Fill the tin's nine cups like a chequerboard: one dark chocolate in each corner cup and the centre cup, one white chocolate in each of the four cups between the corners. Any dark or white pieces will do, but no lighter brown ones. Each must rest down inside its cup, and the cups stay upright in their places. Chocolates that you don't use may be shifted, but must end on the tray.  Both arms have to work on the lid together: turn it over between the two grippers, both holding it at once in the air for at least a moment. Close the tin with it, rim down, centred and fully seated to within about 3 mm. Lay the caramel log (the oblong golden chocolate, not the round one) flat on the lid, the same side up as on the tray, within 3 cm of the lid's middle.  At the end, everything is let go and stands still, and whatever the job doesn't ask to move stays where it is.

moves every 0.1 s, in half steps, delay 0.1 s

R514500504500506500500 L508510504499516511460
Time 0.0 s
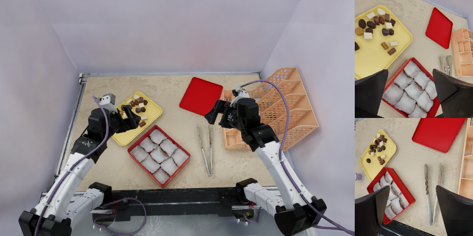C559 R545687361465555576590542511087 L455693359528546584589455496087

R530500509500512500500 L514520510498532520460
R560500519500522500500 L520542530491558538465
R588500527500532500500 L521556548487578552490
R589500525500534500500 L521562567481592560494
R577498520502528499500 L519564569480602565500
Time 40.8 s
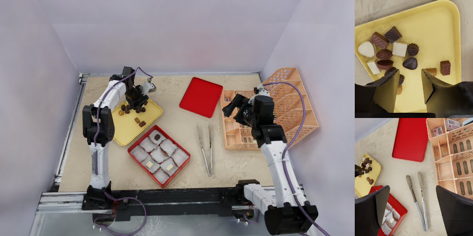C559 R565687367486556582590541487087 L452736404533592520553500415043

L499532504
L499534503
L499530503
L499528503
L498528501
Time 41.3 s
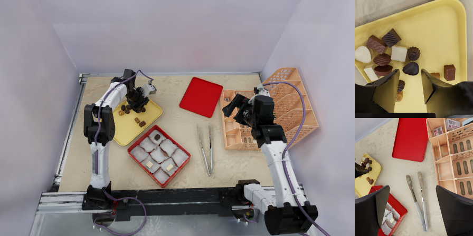C559 R565687367486556582590541487087 L452741404533592520551500414043

L499524498
L499520498498502501500
L500512500
L501506502
L499502503
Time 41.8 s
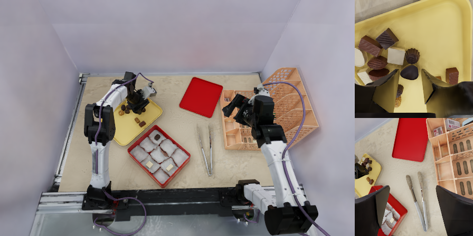C559 R565687367486556582590541487087 L451745403533593518551499414043

L499496504
L499496504
L499496504
L499496504
L501496502
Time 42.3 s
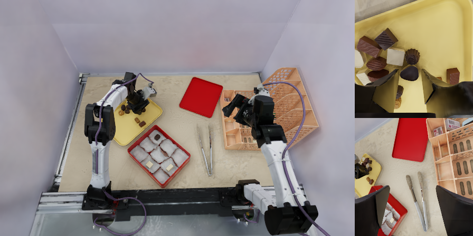C559 R565687367486556582590541487087 L451745404533593518551499414043

hold
hold
hold
L499498498500500500471
L499498498500500500471
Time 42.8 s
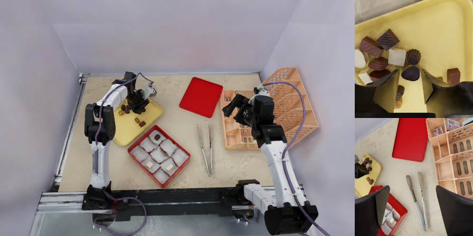C559 R565687367486556582590541487087 L451745404533592519551499414035

L499498498500500500479
L499498498500500500482
L499498498500500500482
L499498498500500500482
hold
L501482504502500499490
L501466510506500500490
L500440508506498498490
L500416506508498498490
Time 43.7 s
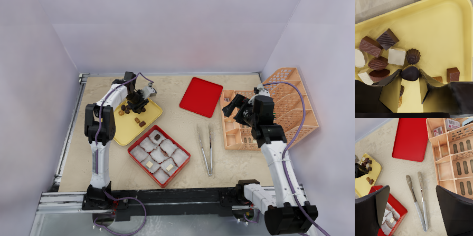C559 R565687367486556582590541487087 L451744404533592519551499414033

L513382481505492496490
L524356455504488492490
L562360422507480489490
L596380405513474488490
L632424373508474487490
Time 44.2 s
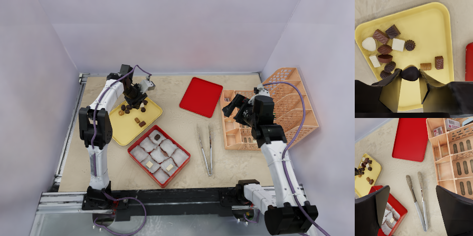C559 R565687367486556582590541487087 L455724396535591523556500417033

L648458370507474489490
L640476377505472490490
L627480383507468489490
L623474384509468489490
L623470382508468487490
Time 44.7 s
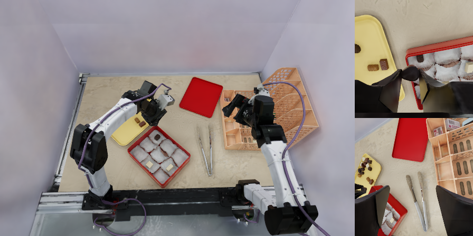C559 R565687367486556582590541487087 L482721365537590523560495420033

L626468386510470486490
L624470388510472484490
L613486404512474484490
L603498420511478482490
L574526456512482484490
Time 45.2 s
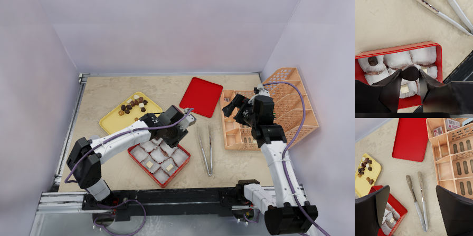C559 R565687367486556582590541487087 L506718339541588525562492422033

L555548483514486485490
L533568504513490488490
L521578514512492492490
L521570514510494493490
L519560513509494495490
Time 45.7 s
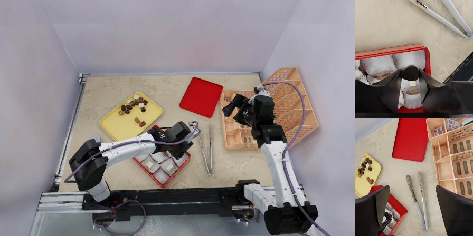C559 R565687367486556582590541487087 L509731335542587526564492423033

L517546514509494495490
L517536514509494495490
L515532514509494495490
L510534512510494497490
L502532508506494500490
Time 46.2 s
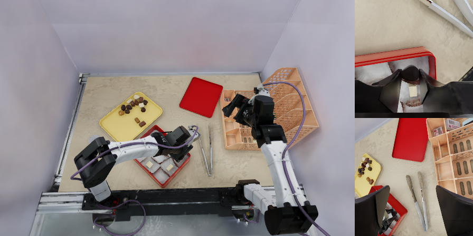C559 R565687367486556582590541487087 L509739335543587526564492423033

L497530503503494501490
L499520504503494501490
L502514506504494501490
L504510507504494501490
L504510507504494501490
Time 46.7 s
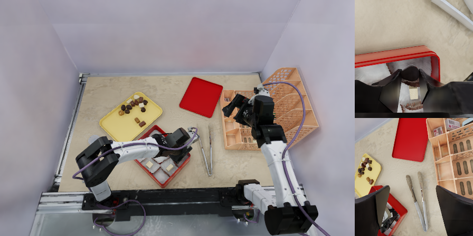C559 R565687367486556582590541487087 L508741334542587525564492423033

L503510510504494499490
L505508509506494498490
L504506507506494498490
L502504506504496499490
L501502504
hold
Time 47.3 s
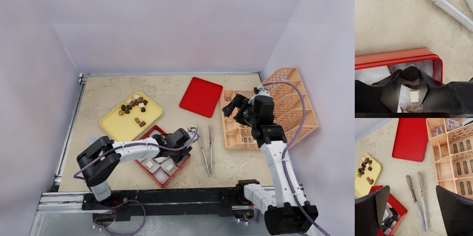C559 R565687367486556582590541487087 L509742335542587528565493425033

hold
hold
hold
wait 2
L501500497500500500514
L501500497500500500509
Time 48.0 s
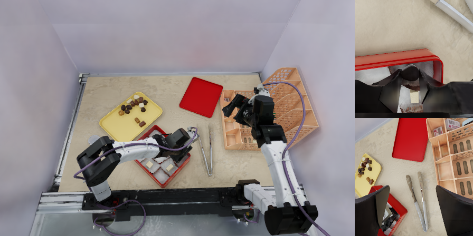C559 R565687367486556582590541487087 L509742336542586528566493425033

L499500498500500500507
hold
L500484500
L500466500
L500422500
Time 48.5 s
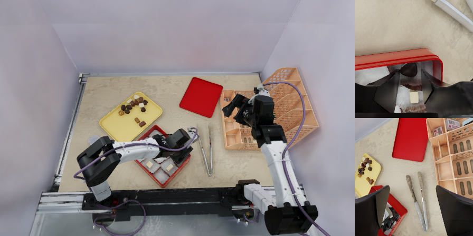C559 R565687367486556582590541487087 L509743335541587528566493425041

L503378501
L496346508501500497500
L484340509500500500500
L446384536495482506500
L415430562491464511500
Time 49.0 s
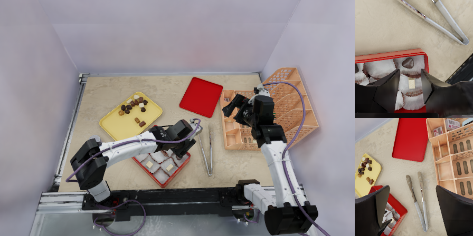C559 R565687367486556582590541487087 L511720337544585530566492425041

L383472601488448514500
L370488626489440512500
L372496640491436511500
L376506639491436511500
L377508637491436511500
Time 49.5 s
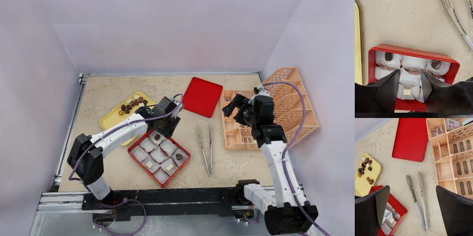C559 R565687367486556582590541487087 L490719361525589537589494455041

L376506633491436511500
L374502633490436509500
L374502633490434509500
L384504624492438509500
L393508615494442508500
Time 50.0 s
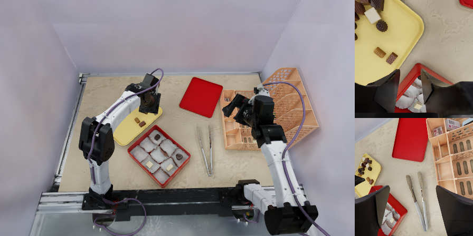C559 R565687367486556582590541487087 L468722391505591540600497494041

L418522593495456506500
L438536576499468504500
L458548547499482503500
L472552530499490503500
L480538523503494501500
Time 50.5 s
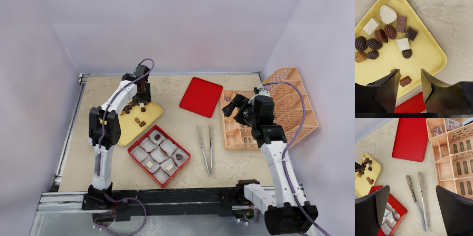C559 R565687367486556582590541487087 L459731405495592538599500513041

L482532516
L480526508501494502500
L478520505
L480508508
L479504507
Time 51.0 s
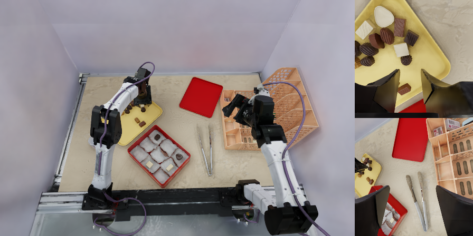C559 R565687367486556582590541487087 L460736405495592538599499513041

L479500507
L478500505
L480500504
L482500503
L488500502
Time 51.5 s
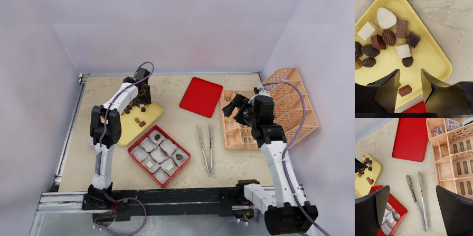C559 R565687367486556582590541487087 L458736406494592539599500515041

L496500499
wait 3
L501510502497496499500
L499520504499492498500
L500526506499492498500
L500526506
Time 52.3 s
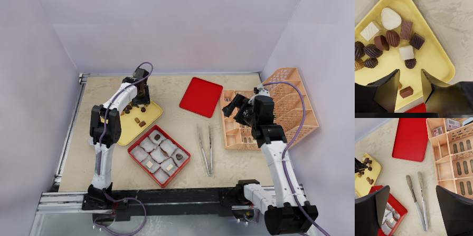C559 R565687367486556582590541487087 L457739406493592538598500518041

L500526506
L499528504
L499528504
L499528504
L497522503500500500500
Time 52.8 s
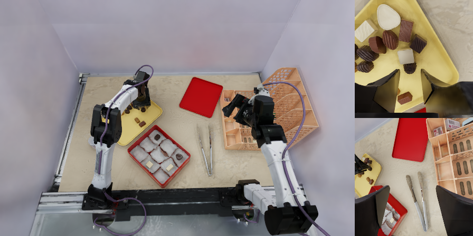C559 R565687367486556582590541487087 L457743406493592537598500519041

L497518503
L499510503
L499506503
L497504503
L496504501
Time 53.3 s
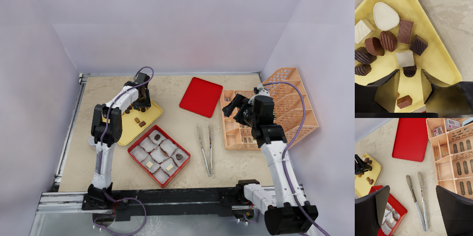C559 R565687367486556582590541487087 L457745406493593537598500519041

L498504501
hold
hold
hold
hold
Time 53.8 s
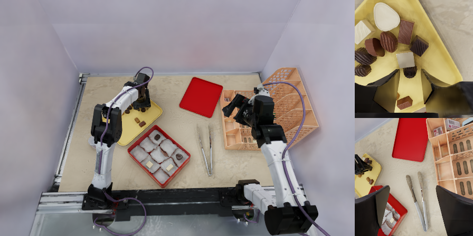C559 R565687367486556582590541487087 L457746406493592538598500519041

hold
hold
L500500500500500500471
L500500500500500500471
L500500500500500500480
L500500500500500500488
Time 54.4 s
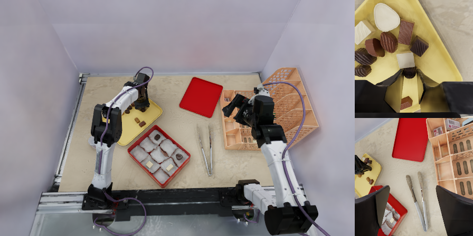C559 R565687367486556582590541487087 L457746406493592538598500519026

L500500500500500500488
L500498500500500500488
L501484504502500499490
L503468510504500499490
L502444508504504501490
L502418508506508500490
L501384483504524501490
L498356454501538504490
L508352412503558503490
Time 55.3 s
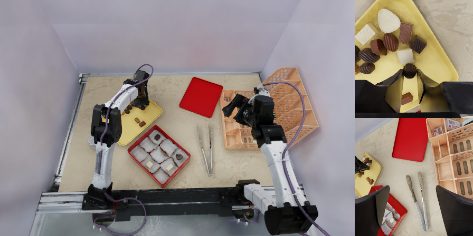C559 R565687367486556582590541487087 L456739405493593537599502514026

L523356384509574501490
L531394342507582502490
L540430326505584503490
L541458309499582503490
L532468300493578504490
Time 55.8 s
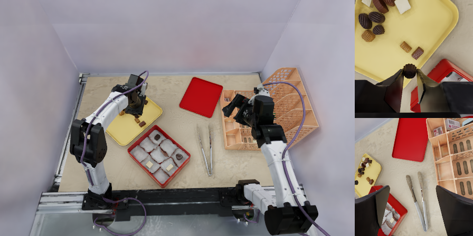C559 R565687367486556582590541487087 L456723375504593536596505474026

L524466315497572503490
L519464326499568503490
L528480368506560498490
L532498402511552495490
L531532444508530493490
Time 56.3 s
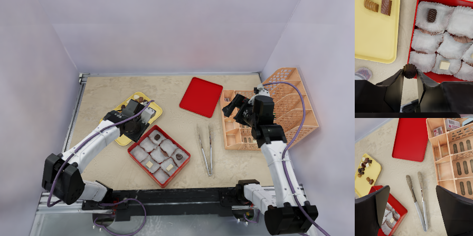C559 R565687367486556582590541487087 L458719345515593533580508441026

L528556475509510489490
L524568497507504489490
L522570504507502489490
L523552507508504491490
L522542510506504492490
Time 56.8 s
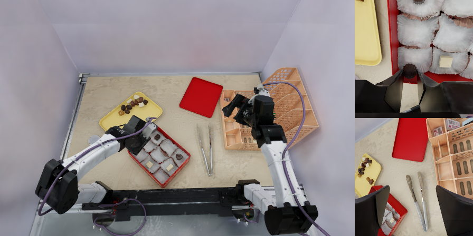C559 R565687367486556582590541487087 L457734340516593532578508438026

L521530508506504492490
L519524509506504492490
L518522505504504492490
L516522503503504495490
L508518498499504498490
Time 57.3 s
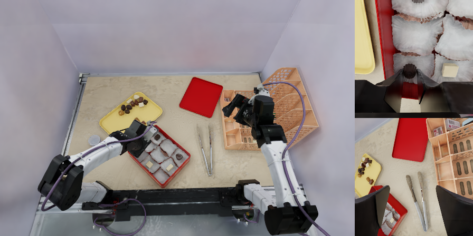C559 R565687367486556582590541487087 L458741340517593533578508438026

L502516493496504501490
L502506493
L505502496
L507498496
L507498496
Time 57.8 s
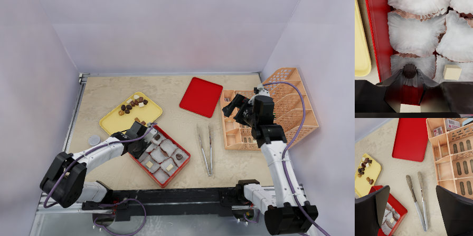C559 R565687367486556582590541487087 L457743339516594531577508437026

L507498496
L508498498
L508498498
L506498498
L506498498
L506498498
L506498498
L504498499
L504498499
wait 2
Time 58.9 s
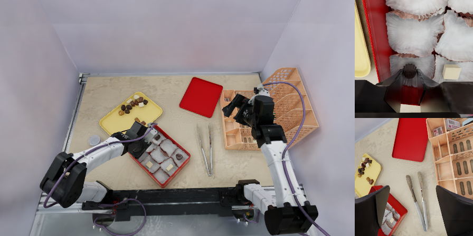C559 R565687367486556582590541487087 L458743339516594531577508436026

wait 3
L500498500502498499514
L500498500502498499509
L500498500502498499507
hold
L498484501
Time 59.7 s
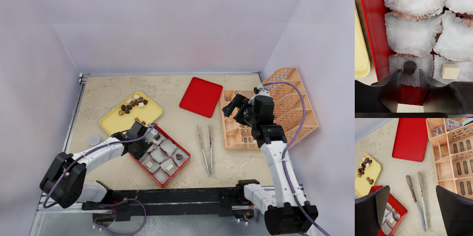C559 R565687367486556582590541487087 L458743339517593531576508436034

L498470501
L498428501
L500390500
L497368505
L489372499493498504500
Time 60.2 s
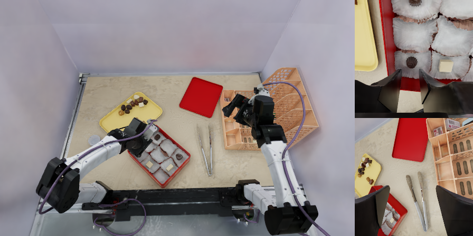C559 R565687367486556582590541487087 L460729342520591535576508436034

L481412525490480503510
L478444557490462501510
L472486607491442499508
L470508645492430496500
L468518667496422495500
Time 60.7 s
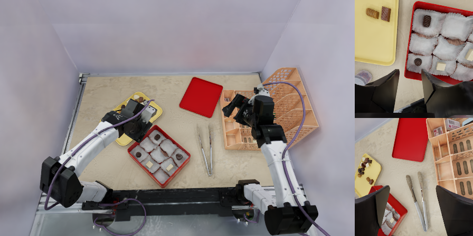C559 R565687367486556582590541487087 L459717355514592536587505451044

L470516679500420494500
L473512682506420494500
L471510683506420494500
L471514668506424494500
L470520654505430496500
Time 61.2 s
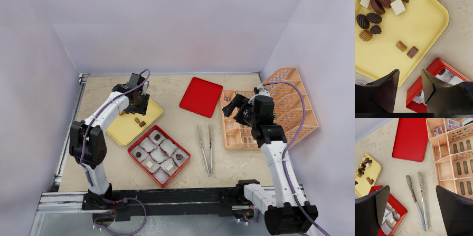C559 R565687367486556582590541487087 L458720391502591541600501493044

L472538620503446497500
L476552598504460499500
L475566560500474500500
L476568545501482502500
L478556532501488504500
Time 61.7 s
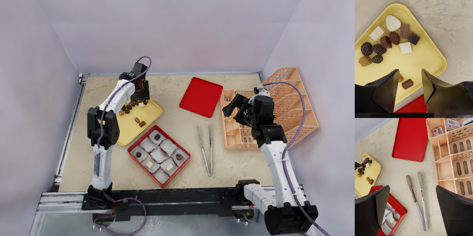C559 R565687367486556582590541487087 L457730407496591541599499513044

L480546529503490503500
L479536519501490504500
L477534513499490504500
L476530510499490504500
L475528508499490504500
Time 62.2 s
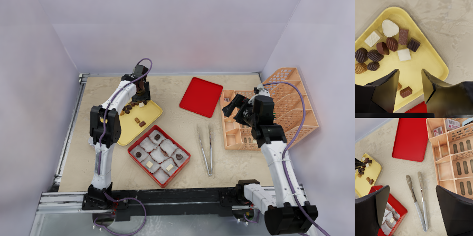C559 R565687367486556582590541487087 L458733410496590543599498514044

L475528506499490504500
L475524508499490504500
L475520508499490504500
L476516510499490504500
L478516509499492504500
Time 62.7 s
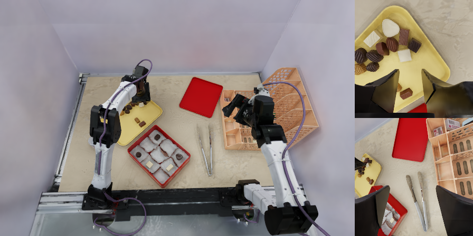C559 R565687367486556582590541487087 L457735410494590542599499515044

L483512507499494503500
L493504504
L501494504
L506490505
L505490503
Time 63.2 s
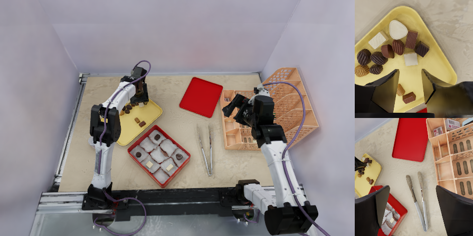C559 R565687367486556582590541487087 L454737410492591541598501518044

L505490503
L505492503
L505492503
L503494501
hold
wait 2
